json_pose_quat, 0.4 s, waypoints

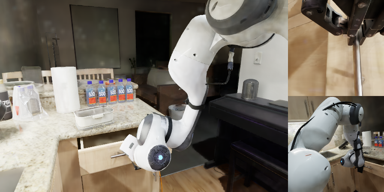R 664 168 -86, 88 -9 -47, 47 -3 88, 13. Camera 1 427 358, 87 -43 -24, -45 -89 -1
{"arm": {"position": [0.664, 0.168, -0.086], "rotation": [0.386, 0.632, 0.579, 0.340], "gripper": 0.013}}

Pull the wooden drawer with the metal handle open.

{"arm": {"position": [0.571, 0.175, -0.087], "rotation": [0.379, 0.631, 0.581, 0.346], "gripper": 0.000}}
